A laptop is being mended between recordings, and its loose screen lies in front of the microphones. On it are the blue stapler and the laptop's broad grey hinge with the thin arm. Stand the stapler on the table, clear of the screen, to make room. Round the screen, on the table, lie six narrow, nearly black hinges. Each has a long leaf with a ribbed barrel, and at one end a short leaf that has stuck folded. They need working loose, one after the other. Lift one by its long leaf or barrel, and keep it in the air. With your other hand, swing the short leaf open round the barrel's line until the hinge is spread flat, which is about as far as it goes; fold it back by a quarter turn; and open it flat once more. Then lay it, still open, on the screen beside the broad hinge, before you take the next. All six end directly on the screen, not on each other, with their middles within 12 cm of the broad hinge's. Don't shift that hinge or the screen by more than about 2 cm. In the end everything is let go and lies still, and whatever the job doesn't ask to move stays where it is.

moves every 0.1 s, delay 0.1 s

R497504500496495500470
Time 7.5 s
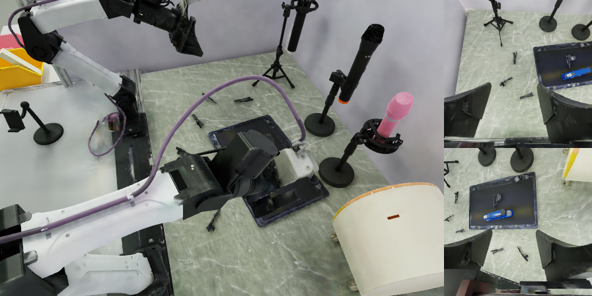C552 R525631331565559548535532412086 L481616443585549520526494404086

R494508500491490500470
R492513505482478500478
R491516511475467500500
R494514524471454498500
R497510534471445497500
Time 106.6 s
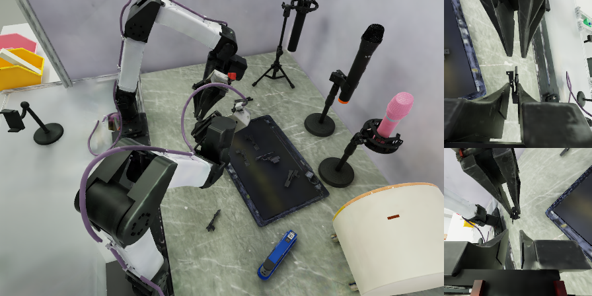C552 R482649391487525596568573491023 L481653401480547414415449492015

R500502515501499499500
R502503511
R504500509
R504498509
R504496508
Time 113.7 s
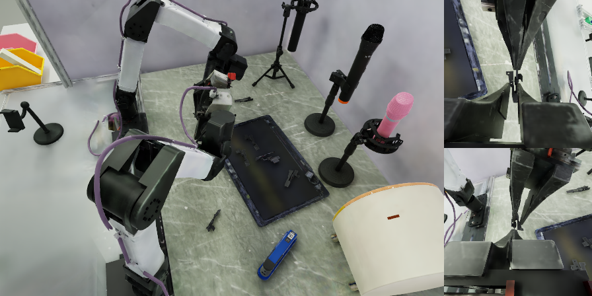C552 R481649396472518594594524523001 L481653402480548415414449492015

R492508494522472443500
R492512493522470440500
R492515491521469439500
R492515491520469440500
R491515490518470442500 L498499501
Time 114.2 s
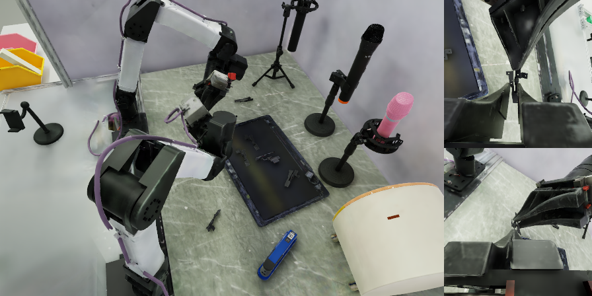C552 R480650396454520586569447549001 L482654402480549415413451492015

R493511492516474449500 L497498500
R494506494514477455500 L496498500
R495503496510483468500 L496498500
R497500497507489479500 L496498500
R497499498504493488500 L496498500
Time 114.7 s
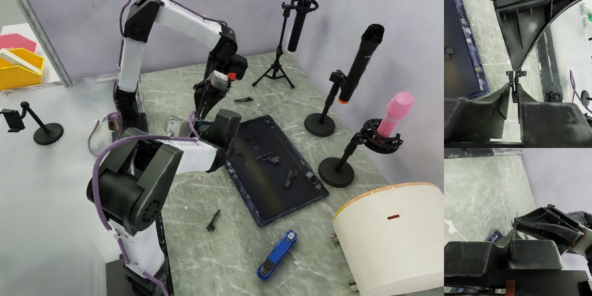C552 R480651395447531578521415549001 L482654402481549415413451491015

R497498498502496494500 L496498500
R498498498501497497500 L496498500
R498498498500498498500 L497498500
R498498498 L497498500
R498498498 L497498500
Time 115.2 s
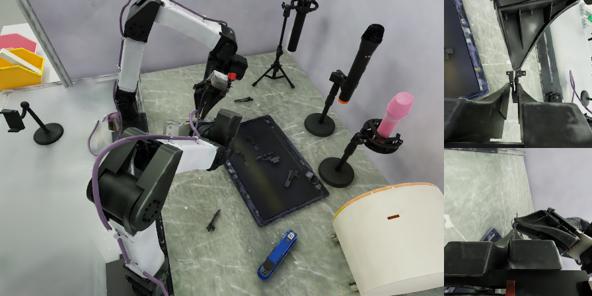C552 R480651395446533578516414548001 L482654402480549415413451491015

R498498498 L497498500
R498499498 L497498500
R498499499 L498499500
L498499500
hold
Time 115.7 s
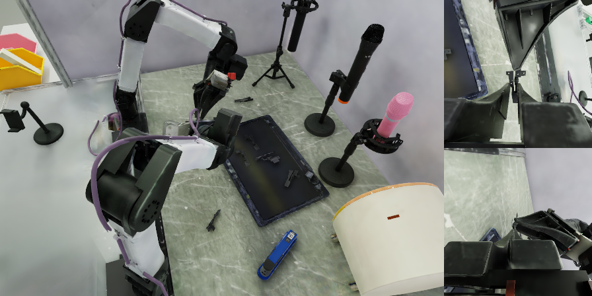C552 R480651395445533577515413548001 L481653402480548415414450492015

hold
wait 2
R498503498499499500522
R496505495498498501522
R498505487497497502519
R501504480496496503500 L501506504503501498490
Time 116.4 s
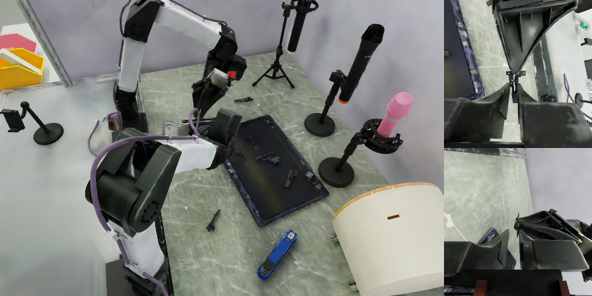C552 R479651394445534576512413548022 L480651400480543412416446492015

R511501472493501506500 L502510507506502497490
R519500466490505509500 L503511508506502496490
R524512463479515516500 L508513509508501497490
R522524465469521521500 L512515511510500497490
R516536464459528527500 L530519512514496497490
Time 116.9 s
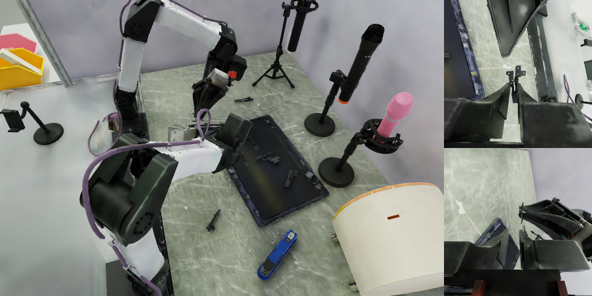C552 R486652386450541577520420556022 L481652400481546413415448491015

R515543460451535531500 L548521514516492495490
R513544451447541532522 L574522514519488492490
R512543444444546532522 L589522513520485491490
R509537437444549529516 L601519511519481489490
R506533432444551527500 L606515509517478488490
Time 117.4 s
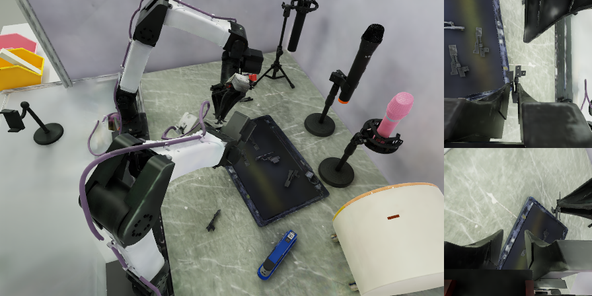C552 R491662375464565567559461570044 L502657404493560420414456474015

R502527427445553524500 L602509507513478486490
R498522424446554521500 L599504505510479485490
R496515422447555516500 L582504502507484485490
R494509421447556513500 L568507501505488485490
R494501423449555508500 L546517501504492488490
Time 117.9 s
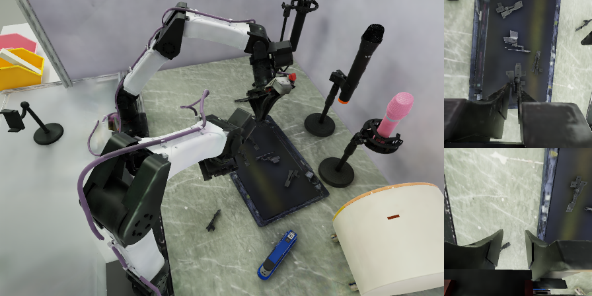C552 R493666352482592534596509528044 L535660404520567429417472451015

R493494425451554503500 L533524502504495490490
R497493438459550499500 L524530503504497492490
R502494451466545495500 L516538503504497495490
R504508468476535494500 L508541503503498498490
R505522479483526495500 L504541502503498499490
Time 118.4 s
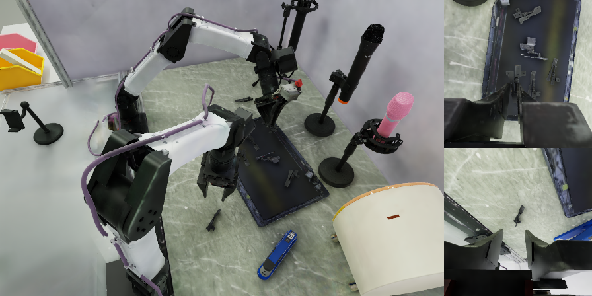C552 R494663337495600502596505474044 L540669404524567430418475448015

R498532479486518499500 L504531502503498499490
R491540475487512503500 L505523502503499498490
R488535476488509505500 L508514503503499497490
R489526479490507505500 L509511503503499496490
R494515486493506503500 L508510502503499497490
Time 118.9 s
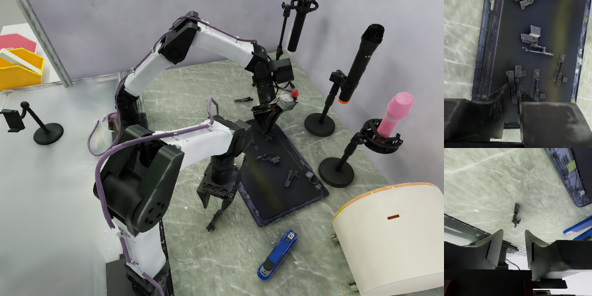C552 R493672332495599491593501463044 L538675404523567430419473448015

R495511487494506503500 L508510502503499497490
R494510487494505503500 L507510502503499497490
R494509487494505503500 L507510502503499497490
R493509486494505503500 L506509503503499497514
R493509486493505504500 L504506504502499498510
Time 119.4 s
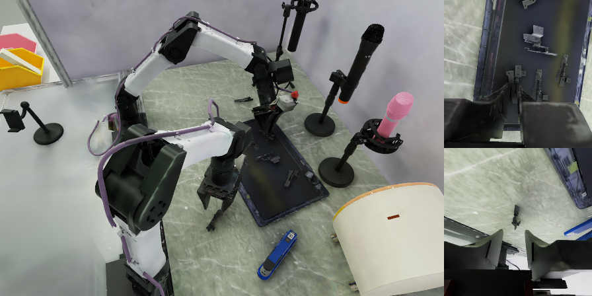C552 R493673332496600491593501463044 L539677404524568431418476448015

R494508488494504503500 L502502504502499499527
R497505492496503502500 L500500504501500500517
R498501493497502501500 L499499504501500500513
R499499496 L499500503
R499498497 L499500503
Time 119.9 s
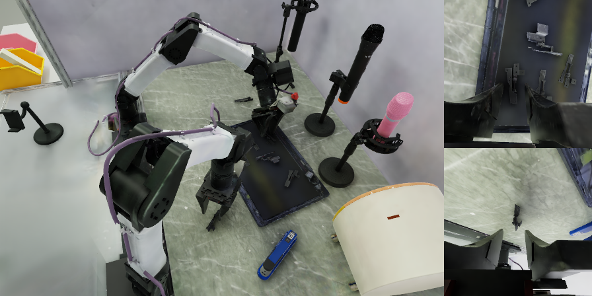C552 R492675329494599487591501459044 L540678405525568431418477447041

R499498498 L499500504
R499499499 L499500504
L499500504
L499500503
L498500502
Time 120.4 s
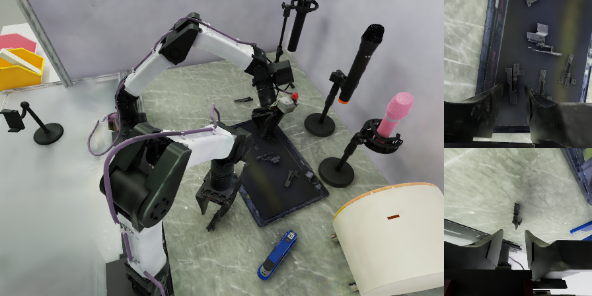C552 R492675329493599486591501459044 L540678405525568431418477447041

L498500502
L498500502
L498500501
hold
L498500501
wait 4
R503501503502500499486 L495499501500499503500
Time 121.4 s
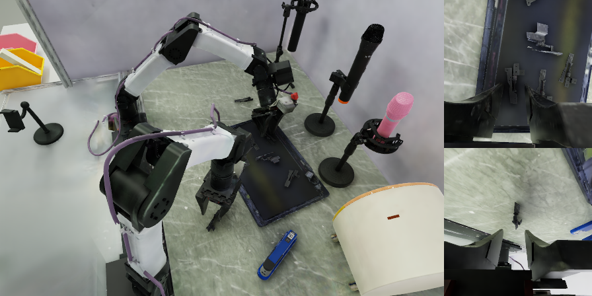C552 R492675329493599486591501459044 L540678405525568431418477448041

R505503506503500498486 L492498501500499505500
R506509508504500498490 L489490500500499506500
R508515510505500497500 L488482500500499507500
R507521507504500498500 L491469500500499506500
R504524503502500499500 L498457499499499502500
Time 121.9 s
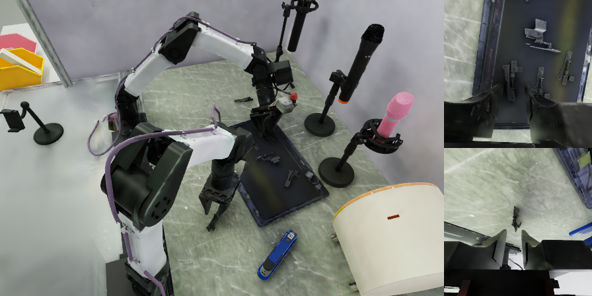C552 R493676330494599488591500459031 L537677405522571433419474447041

R501522498500500501500 L508449497497500496500
R500518497 L515445496496500491500
R500512498 L515451495496500490500
R500507499501500500500 L514457495496500490500
R501505501 L513462495496500491500
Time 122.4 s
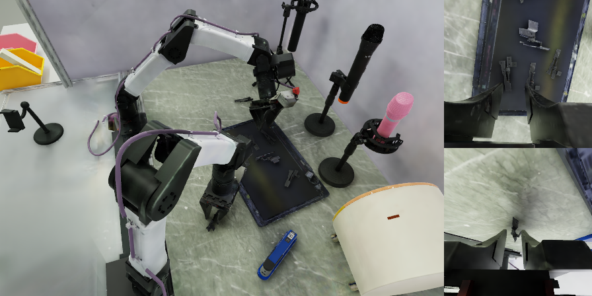C552 R492682329493599486591501459031 L536670406519573434421472446041

R501504501 L514465495496500491500
R501504501 L514466495496500491500
R501504501 L514468494496500491500
R501503501501500500485 L513469494496500491500
R500503500501500500485 L513469494496500491500
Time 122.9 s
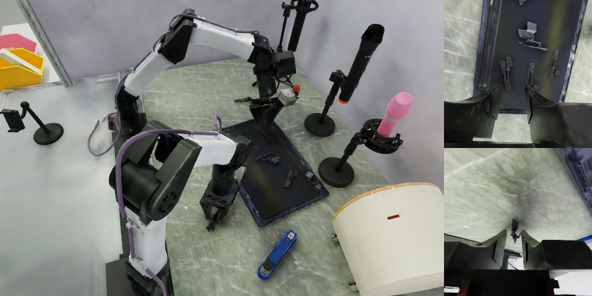C552 R493683330494599487591500458027 L537669406520573435420473446041

R500502499500500501488 L512471495496500492500
L509477495496500493500
L505485495496500496500
L502496496496500499500
L500504497
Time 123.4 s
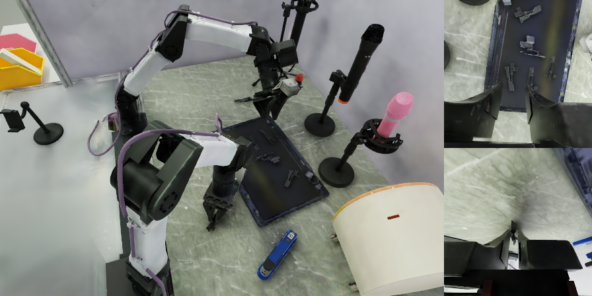C552 R493684329493599487591501458016 L540660405526570433418479446041

R499499501501500500485 L500507499
R499499501501500500485 L499508500
R499499501501500500491 L499508501
R499499501500500500492 L498509501
R499499501500500500492 L498509501
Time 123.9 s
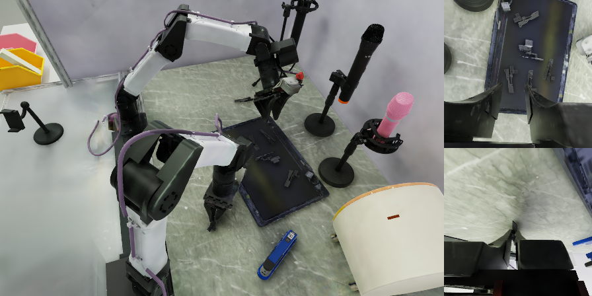C552 R493683329493599487591501459009 L540659405526568431418478447041

L498509501
L498509501
L498508501
L498507501
L499506501
L499506501
L500505501
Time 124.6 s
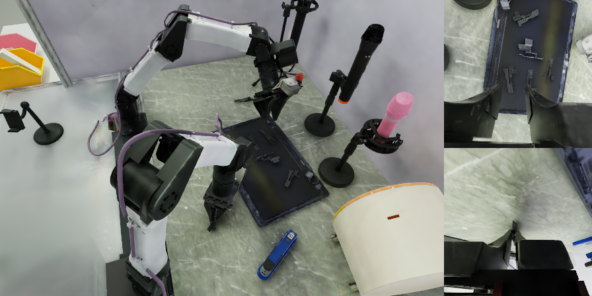C552 R493683329493599487591501459009 L540660405525568431418477447041

L500503501
hold
hold
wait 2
R493490490495500504492
R486480480490500507492
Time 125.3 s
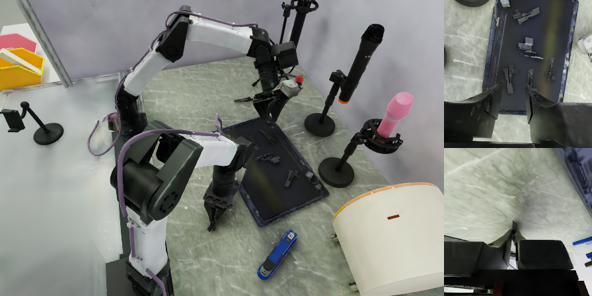C552 R493683329493599487591501459009 L540661405525568431418476447041

R486455480489500508492
R490433486490500507492
R499416499497501502492 L500499501501500500480
R503407505503502497492 L500499501501500500480
R509423515510508491492 L500499501501500500486
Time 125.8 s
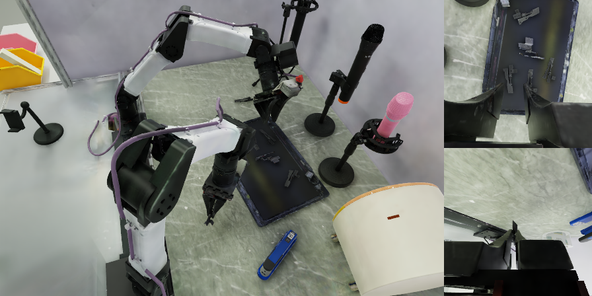C552 R493663329489598481591502458009 L539661405525568431419476447022

R514442524515514486492
R521474537519524484492 L503498501501500498500
R528497550522532482492 L505498501
R537509565528542481492 L519492500499499489500
R546514579534549479492 L533487500498499481500
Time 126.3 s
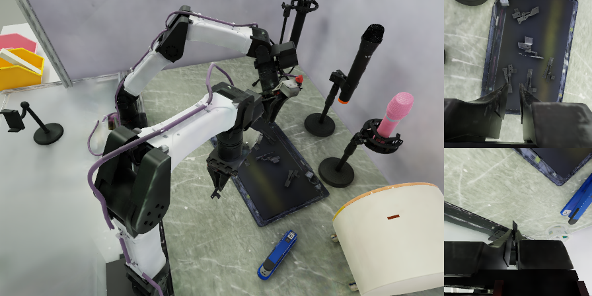C552 R499651342505600502577498437009 L540661405525568431418477447022

R551513585539553482492 L547477502496497469500
R554511587542554485492 L552468504494496461500
R558502588546554488492 L540456507492495455500
R560494588549553490492 L531434509490495448500
R560480585553552493492 L513416509490497443500
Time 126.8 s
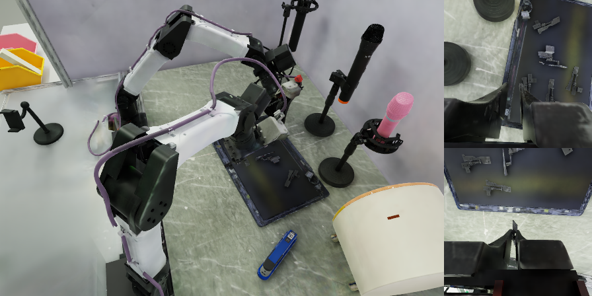C552 R512657366527592530534520408009 L549666407544558431418495443022

R559470581557550496492 L501404508490498439500
R556461573558546499492 L481406506492499440500
R552454565559543501492 L463412504493500442500
R545455553554536502492 L446428500495500450500
R538458541549530502492 L437439497496499457500
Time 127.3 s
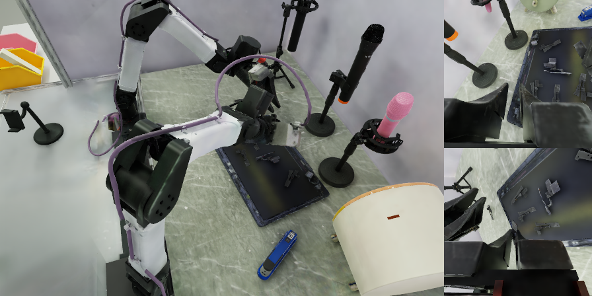C552 R528652389550568553485567428009 L541651411568523431427528437022

R528467529539522501492 L446453493497499468500
R521474520530517501492 L461464490498500477500
R516480514520511499492 L482470489499500483500
R512483510514508497492 L491478488499501488500
R509487508510505496492 L497479490499501491500
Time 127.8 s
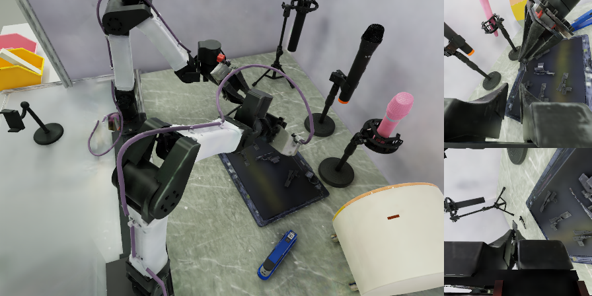C552 R534647397559553561466585459009 L524645410572504431436542436022

R508489506507504495492 L497482491500501492500
R507491505506503495492 L497485493500500494500
R507492505505503495492 L497486494500500494500
R506492505505503495492 L497486494500500494500
R505492504504502496492 L497486493500500494500
